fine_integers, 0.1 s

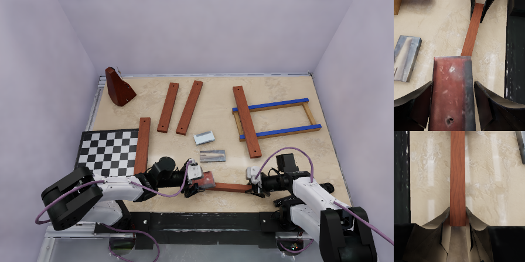R 123 -172 27, 9 83 -54, 100 -9 2, 20. L 145 10 68, 18 -89 -41, -98 -19 -3, 62. Camera -159 -1 963, 51 2 -86, 0 -100 -3
12253,-17201,2650,-17007,-15693,-9419,1989,14488,989,6811,16711,-14122,11101,6244

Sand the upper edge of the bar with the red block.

12264,-17178,2659,-17001,-15701,-9434,0,13999,5156,4921,17867,-14195,10462,2157
